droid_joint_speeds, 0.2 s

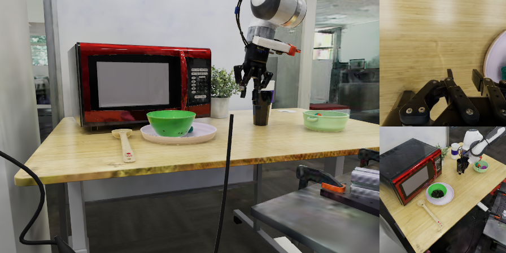R joints -62 22 55 -131 -12 144 15, 527 -26 127, 0 20 -98, 28 94 19, 39. Camera -178 673 219, 82 -54 -20, -55 -84 0

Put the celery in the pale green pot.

[0.31, 0.04, -0.07, 0.02, 0.01, 0.19, 0.27, 0.54]
